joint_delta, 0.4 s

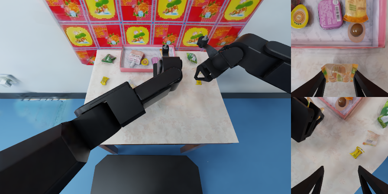R joints -51 49 66 -103 -65 -9 68, 557 -206 121, 26 22 -94, 64 -77 0, 61. L joints 38 8 -59 67 22 58 -71, 612 -63 36, 46 1 -89, 3 -100 1, 46. Torso joints 156. Base. Camera 221 23 518, 49 -1 -87, 1 -100 2

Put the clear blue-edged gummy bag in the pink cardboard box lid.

R497470509494518445516501 L582380472611586465361454 B500500497
